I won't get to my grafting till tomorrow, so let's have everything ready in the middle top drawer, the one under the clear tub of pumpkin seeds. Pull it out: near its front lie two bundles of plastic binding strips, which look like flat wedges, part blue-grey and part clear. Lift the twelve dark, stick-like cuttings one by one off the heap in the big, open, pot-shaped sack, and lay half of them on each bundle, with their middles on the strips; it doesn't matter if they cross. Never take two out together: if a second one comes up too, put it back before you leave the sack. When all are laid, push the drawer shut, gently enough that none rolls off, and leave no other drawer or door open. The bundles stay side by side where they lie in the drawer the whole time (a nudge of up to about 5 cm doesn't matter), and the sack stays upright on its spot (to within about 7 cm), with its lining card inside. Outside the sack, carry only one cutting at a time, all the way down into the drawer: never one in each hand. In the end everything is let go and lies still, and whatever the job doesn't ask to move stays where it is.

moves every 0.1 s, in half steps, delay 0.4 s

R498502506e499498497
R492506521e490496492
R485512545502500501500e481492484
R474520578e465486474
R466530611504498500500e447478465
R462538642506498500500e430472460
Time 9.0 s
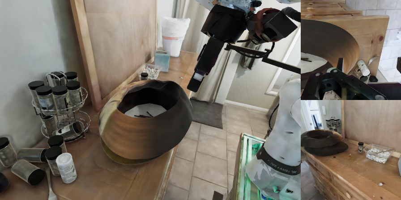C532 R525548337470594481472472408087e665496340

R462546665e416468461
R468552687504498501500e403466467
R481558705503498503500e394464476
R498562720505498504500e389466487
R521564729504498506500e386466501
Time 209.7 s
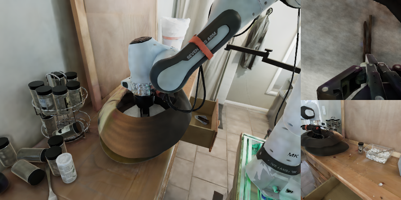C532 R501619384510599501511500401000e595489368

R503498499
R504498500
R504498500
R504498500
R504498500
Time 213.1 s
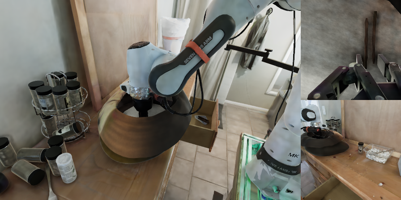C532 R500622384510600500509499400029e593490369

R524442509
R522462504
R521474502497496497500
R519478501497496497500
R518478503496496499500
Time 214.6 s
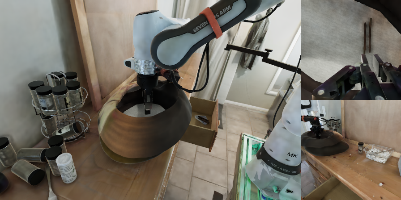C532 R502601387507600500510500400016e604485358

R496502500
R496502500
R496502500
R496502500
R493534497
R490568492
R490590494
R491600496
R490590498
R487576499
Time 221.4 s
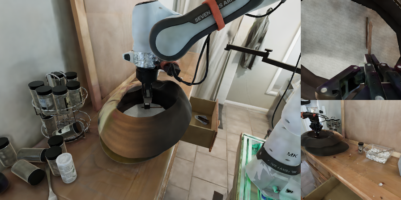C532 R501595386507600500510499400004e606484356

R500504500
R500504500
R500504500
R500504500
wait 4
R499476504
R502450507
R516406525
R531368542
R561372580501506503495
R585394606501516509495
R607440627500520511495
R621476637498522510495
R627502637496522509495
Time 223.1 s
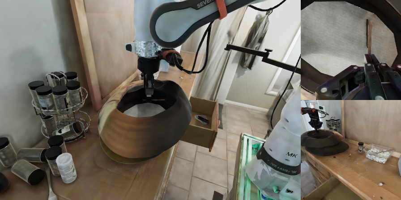C532 R503585390507600499509498400004e609484353

R621512635498522510495
R614514637499522513495
R608514636501522513495
R608514636501520515495
R606516636501520515495
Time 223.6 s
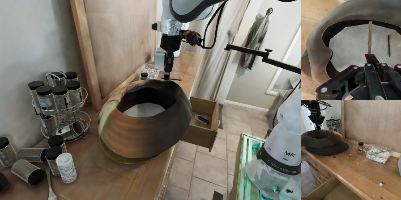C532 R522576415501600496495496400004e617483347

R607528634501522515495
R605542633501522513495
R603568621500524511495
R602590613501528509495
R598616590502532501495
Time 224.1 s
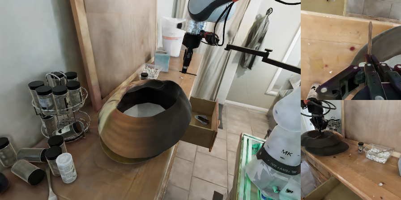C532 R545578441493600495480494402004e619483350

R597634572502536494495
R587650547504536489495
R581660529506538485495
R571670517507538483495
R560674510507538483495
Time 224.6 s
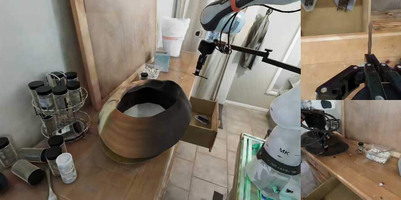C532 R567592462487599496462492408004e618483360

R550678509505528487495
R539682511504518491495
R527688513502510494495
R520692514503506497495
R509694514
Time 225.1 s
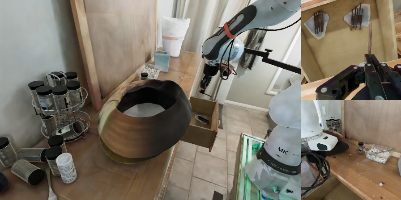C532 R582622466494600500442497419004e616486375

R502694516
R495678519
R489662522
R487630523
R487602523
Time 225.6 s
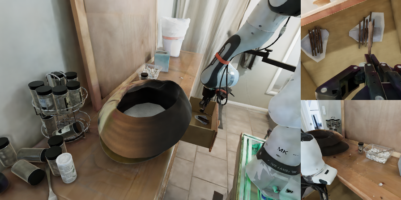C532 R588654464496600501437498422004e613497399

R489574524
R489554522
R490532520
R492518516
R492510514
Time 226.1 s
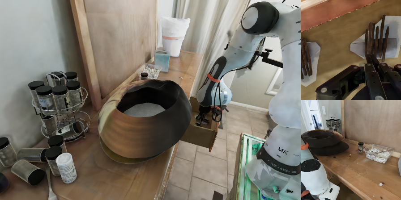C532 R588680464496600500436497423004e608515417

R493506512
R494506510
R495506509
R495506507
R496506505
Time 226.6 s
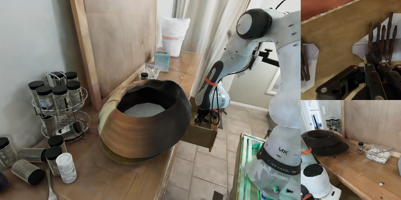C532 R588684466496600500436497423004e607520420

R499504502
hold
hold
hold
hold
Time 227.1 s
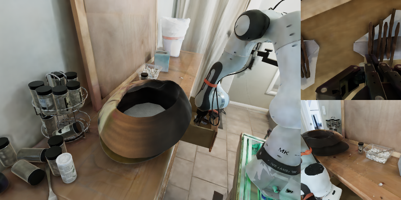C532 R587685467497600502437500422004e606520420

hold
hold
R498498499500500500514
R498498499500500500508
R498498499500500500507
hold
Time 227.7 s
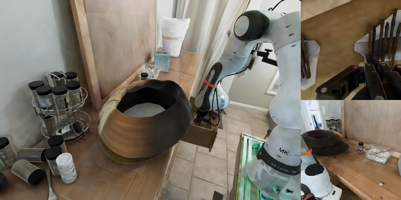C532 R587685467497600502437500422004e605521421

hold
hold
hold
hold
hold
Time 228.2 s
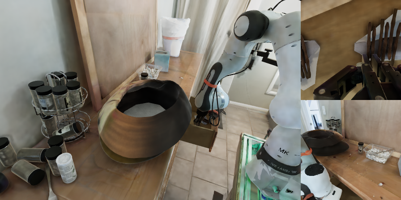C532 R587685467497600502437500422012e606520420

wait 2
R500472500
R500446500
R501396498
R504354491
R505318481494500500500
R506296474494500500500
R503288469494502500500
R503288465493502502500
R491294462493502502500
R481302465493500502500
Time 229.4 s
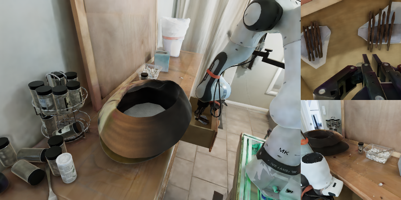C532 R586668471497600505437502422012e608508411

R463310468491490496500
R449318472487482490500
R425328477484474487505
R408338488483468483505
R393354482482464480506
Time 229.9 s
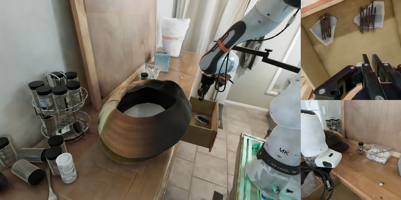C532 R583630471498600504437502422012e614489385

R385366475480462479500
R380386449481462482500
R377400431484464487500
R380426404486466492500
R386442385488466498500
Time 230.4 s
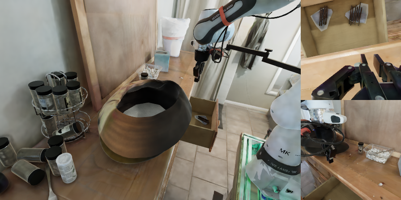C532 R568599467506600498452501412019e615484370

R396460363489470500500
R403470347490472505500
R410476334490474505500
R418482329492474505500
R422486326492476505500
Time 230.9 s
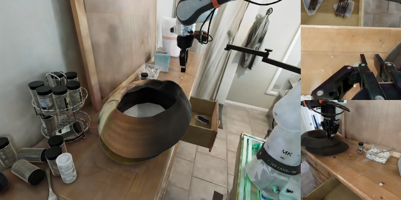C532 R544582453513599495473498404020e611484367

R424488325492476505500
R425488327492476505500
R424490331492474503500
R422506335492472505500
R421524339492472505500
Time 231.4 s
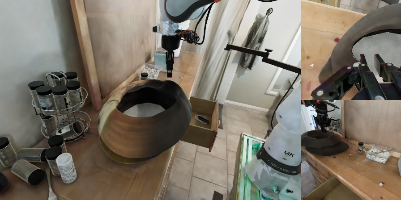C532 R523578424511599494490495401020e611483358

R433568369492480505500
R443608398492488503500
R463628436491496501500
R475630465491498501500
R484604485494498500500
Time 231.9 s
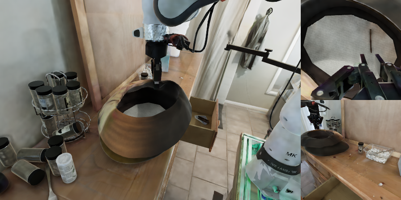C532 R508578394509599495508494400020e611483352

R488576493
R490542494
R492520493
R494508493
R494504493
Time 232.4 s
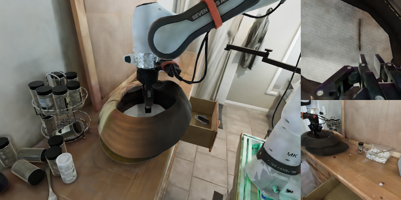C532 R503598383508599493511492401020e605484357

R496504494
R496504494
R497504497
R498504499
hold
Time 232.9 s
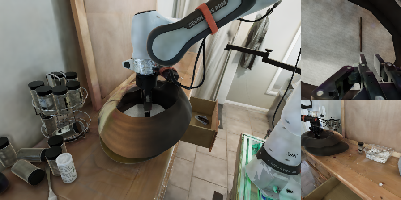C532 R502601383509599492511491401020e603485360

hold
hold
hold
hold
hold
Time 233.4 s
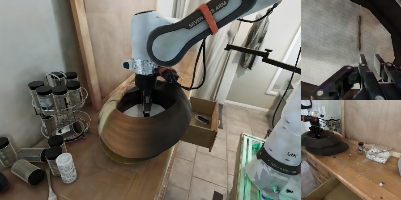C532 R501602382508599492512491401020e603485360

hold
hold
hold
R499530497
R499564497
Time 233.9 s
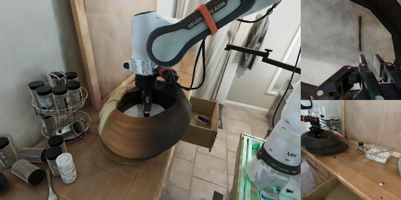C532 R501602382508599492512491401020e602485360

R501586496
R502596494
R501584496
R500568496
R499550497
R498540499
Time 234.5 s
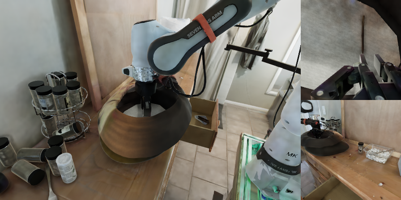C532 R501609383508599493513492401020e600486363

R499532502
R501528503
R501526503
R503524503
R503518503
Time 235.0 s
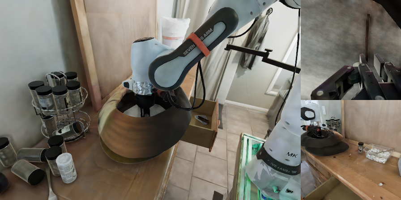C532 R501621382508599492513491401020e595489369

R503514503
R505514504
R506514502
R506514502501500498480
R506514502501500498480
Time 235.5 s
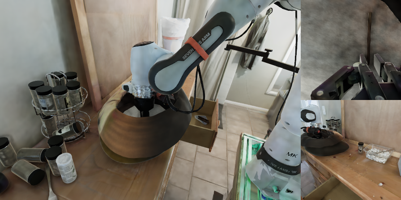C532 R501623382508599492513491401020e594490371

R506512500499500497483
R505512493499500497494
R505512491497500497495
R505512491497500497495
R505512491497500497495
R505510491
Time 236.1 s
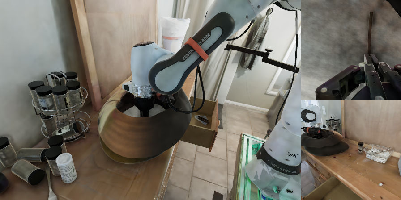C532 R501624383507599493513492401004e594490371

R505510491
R505510491
R505510491
R505494491
R505478491
R505460491
R505442491
R505410493
R502382494
R498360495
R496348494
R498368493498494499495
R501392492496494499495
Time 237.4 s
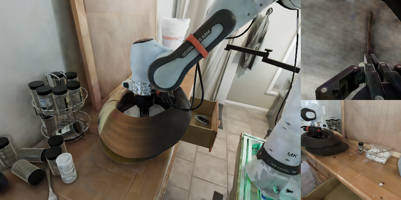C532 R500620383508599492511491401004e595489369

R506428490496494499495
R509454488494494498495
R511470487494494498495
R511474487493494497495
R511474487493494497495
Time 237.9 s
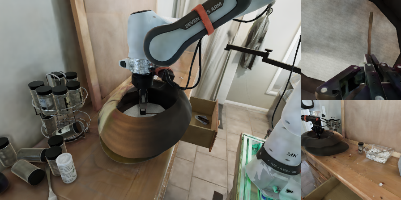C532 R498600384507600494510493401004e601486362

R511474487493494497495
R508476490496494499495
R507480494
R503488497
R503496499
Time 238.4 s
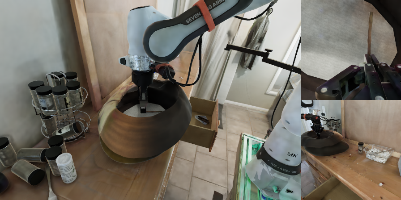C532 R498598384508599493511492401004e602485361

hold
R499506502
R499506502
R500506500
R500506500
